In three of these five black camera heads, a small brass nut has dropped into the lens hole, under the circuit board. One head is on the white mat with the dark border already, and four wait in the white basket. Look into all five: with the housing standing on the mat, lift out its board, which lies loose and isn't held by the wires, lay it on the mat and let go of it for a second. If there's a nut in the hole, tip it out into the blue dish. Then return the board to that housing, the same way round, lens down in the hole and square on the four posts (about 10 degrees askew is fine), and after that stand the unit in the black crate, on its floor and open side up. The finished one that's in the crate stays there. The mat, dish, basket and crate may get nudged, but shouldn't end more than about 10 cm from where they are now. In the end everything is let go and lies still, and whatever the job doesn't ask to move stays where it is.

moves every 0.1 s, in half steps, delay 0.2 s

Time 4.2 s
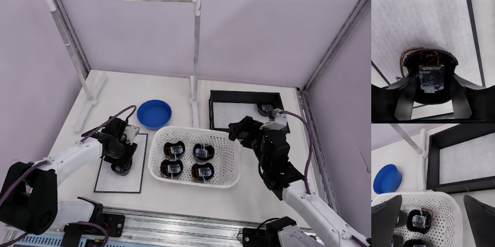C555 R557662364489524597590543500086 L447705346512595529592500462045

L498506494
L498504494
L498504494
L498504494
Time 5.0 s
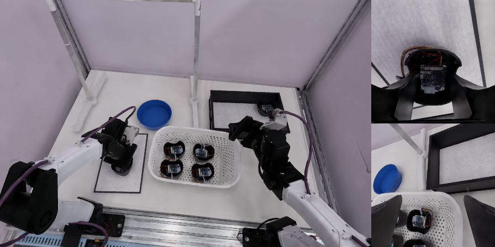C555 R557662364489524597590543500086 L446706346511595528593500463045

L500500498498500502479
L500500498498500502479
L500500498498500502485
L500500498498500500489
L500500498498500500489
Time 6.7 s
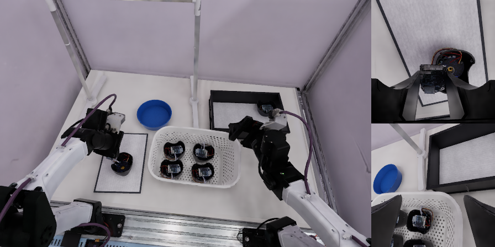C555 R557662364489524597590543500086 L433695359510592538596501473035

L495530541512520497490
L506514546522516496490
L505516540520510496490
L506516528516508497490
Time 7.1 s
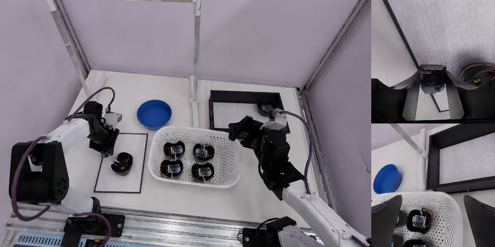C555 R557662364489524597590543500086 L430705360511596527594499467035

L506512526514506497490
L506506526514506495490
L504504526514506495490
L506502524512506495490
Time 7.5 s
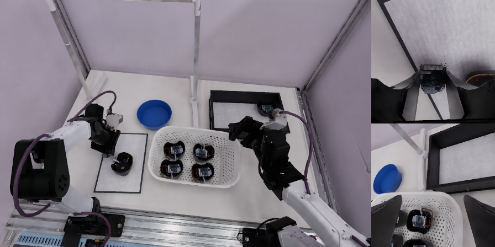C555 R557662364489524597590543500086 L430708362511595529594500466035

L506500520512506497490
L506496520512506497490
L506494520512506497490
L506492520510506497490
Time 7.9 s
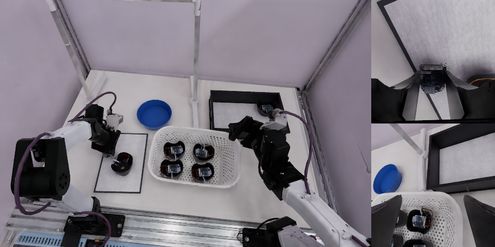C555 R557662364489524597590543500086 L430710362512595530594499466035

L506492520510506497490
L506492520510506497490
L505494514508504497490
L503496508506502498490
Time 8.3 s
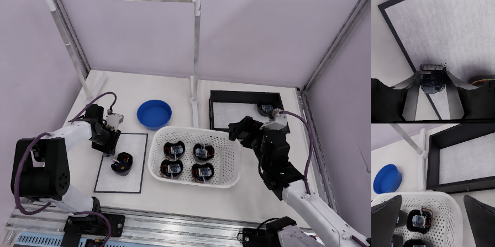C555 R557662364489524597590543500086 L430709364513594532593500464035

L500498504
L500498500
hold
L498498498
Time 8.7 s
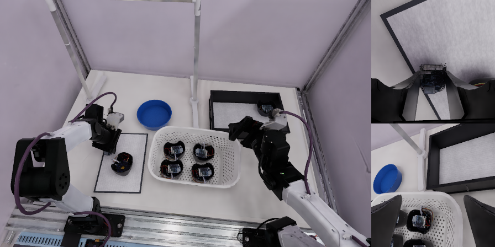C555 R557662364489524597590543500086 L431709365514593534593499463035

hold
hold
hold
hold
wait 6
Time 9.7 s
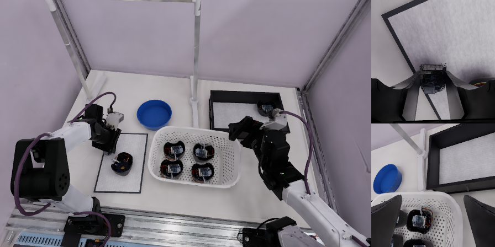C555 R557662364489524597590543500086 L430709365514593534593500463035

L500500498498500500518
L500500498498500500518
L500500498498500500516
hold
hold
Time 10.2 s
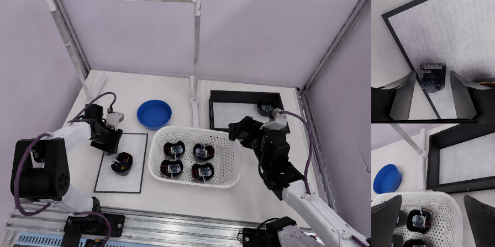C555 R557662364489524597590543500086 L430709365514593534593500463051

hold
hold
L500486502
L500472502
L500438504
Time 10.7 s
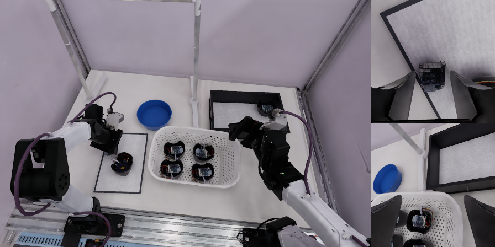C555 R557662364489524597590543500086 L430709364514593533593499463051

L499402512
L523392488489500509535
L546402454467500515535
L573444408438500525525
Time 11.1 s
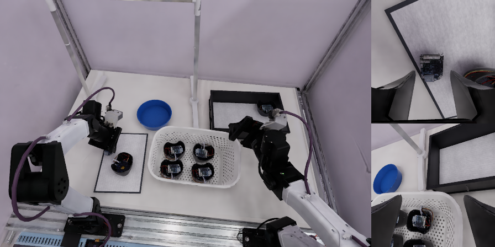C555 R557662364489524597590543500086 L430698365514593534593500463062

L582478377420498531500
L558516381415492535500
L533532395417488539500
L504530431437488533500
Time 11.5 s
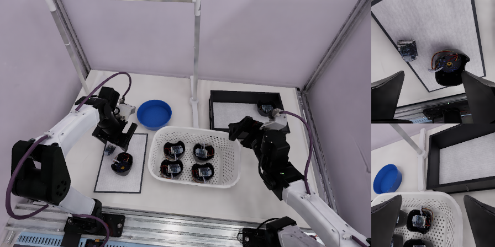C555 R557662364489524597590543500086 L445691354507600507591497458086

L493522460456490528500
L490508479475494518500
L493498489487498513500
L496494494493500511500
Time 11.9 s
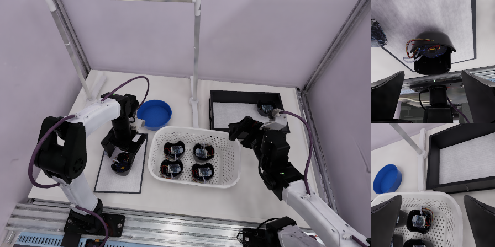C555 R557662364489524597590543500086 L446696347496598481593497463086

L496494496495502508500
L496496496495502508500
L496498496495502508500
L496498498497502506500
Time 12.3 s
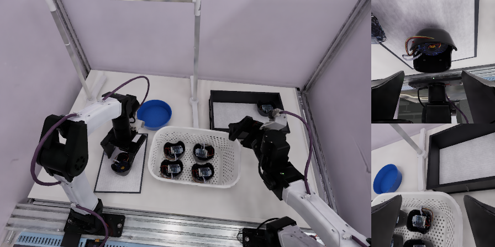C555 R557662364489524597590543500086 L446696346495598479593497464086

L498500496496502504500
hold
hold
hold
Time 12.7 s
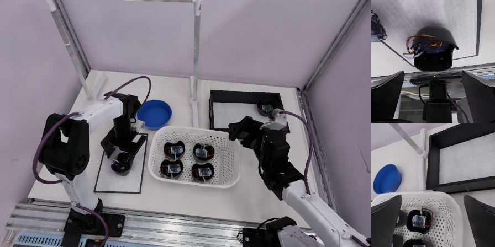C555 R557662364489524597590543500086 L446696346492597478593499463086

hold
hold
L500512500494500502500
L500522498488500505500
L500542496481500508500
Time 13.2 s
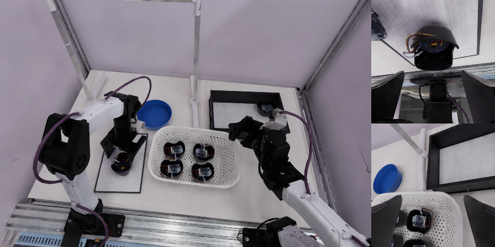C555 R557662364489524597590543500086 L446696346492597477593500463086

L500556494473500510500
L498552496477500510500
L498542498485500507500
L498520498494500502500
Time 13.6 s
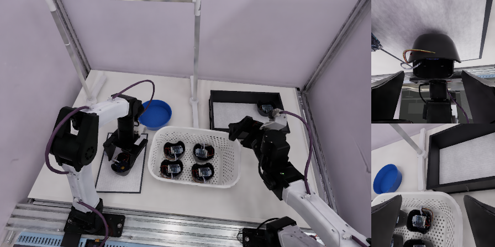C555 R557662364489524597590543500086 L446704345487593465593499463086

L500506502
L500502504
L502502504
L502502504
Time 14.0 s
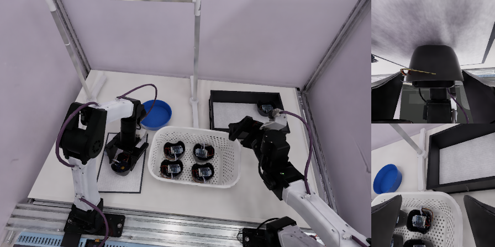C555 R557662364489524597590543500086 L445706345485591462593499463086

L502502504
L500502504
hold
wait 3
L500498498500500500469
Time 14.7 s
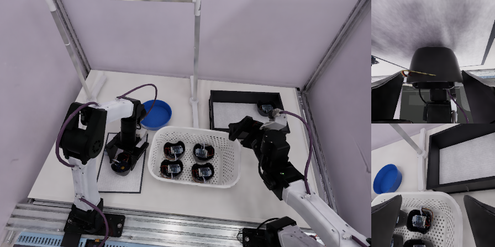C555 R557662364489524597590543500086 L445706345486592462593500463086

L500498498500500500469
L500498498500500500478
L500498498500500500489
L500498498500500500489
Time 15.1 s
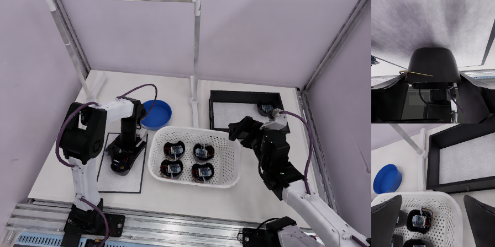C555 R557662364489524597590543500086 L445706345486592462593500463067

L500498498500500500489
L500488498506500498490
L500476500512500495490
L502444504531500487490
L503414508547500482490
L515392531566498474490
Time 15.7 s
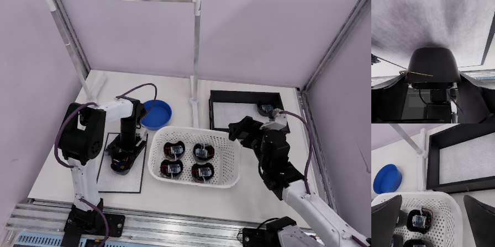C555 R557662364489524597590543500086 L446704346487594467593500463067

L525388558576498470490
L539402587580498467490
L549416608580498467490
L564428637582500467490
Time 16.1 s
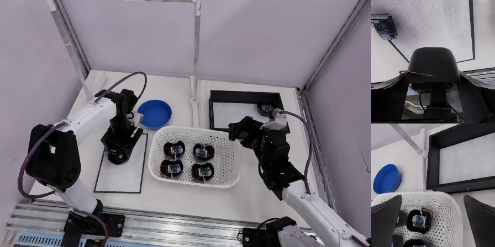C555 R557662364489524597590543500086 L447686351500600503593502464067

L576430664589500463490
L583442684587500463490
L586450694585500463490
L586466688578500467490
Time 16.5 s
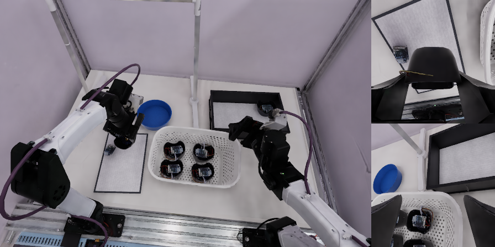C555 R557662364489524597590543500086 L454678369512592538594502465067

L585484680570502470490
L583496674564502473490
L578490672566502472490
L572482661576502470490
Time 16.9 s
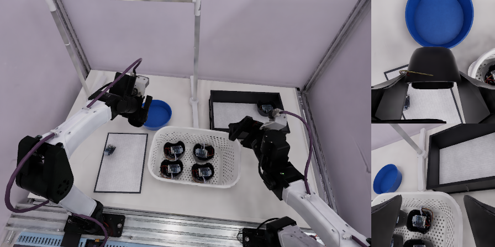C555 R557662364489524597590543500086 L464677391521575562594502466067

L566476647585502465490
L551476610589502465490
L541468583591502464490
L533454559588504467490
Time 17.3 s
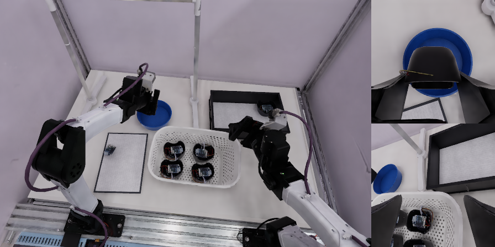C555 R557662364489524597590543500086 L470684408527555579594502467067

L528440548586504467490
L523436540582504469490
L521438532578504471490
L518444525572504474490
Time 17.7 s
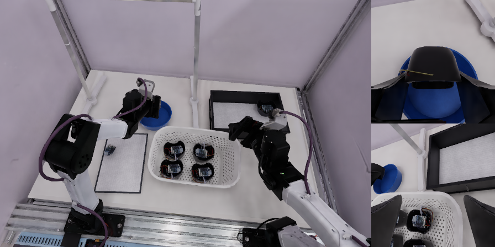C555 R557662364489524597590543500086 L472689413531530590595501468067

L513450517568504474490
L513452511560504477490
L510452505554506479490
L508442501545504484490
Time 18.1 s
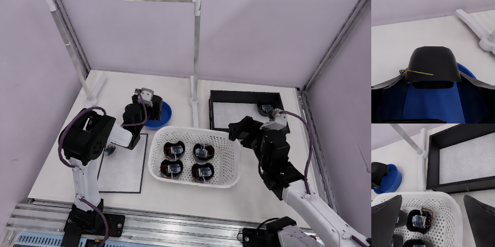C555 R557662364489524597590543500086 L474692416532509594595500468067

L506438500537504487490
L504442498529504490490
L504452498523504492490
L504462496520504494490
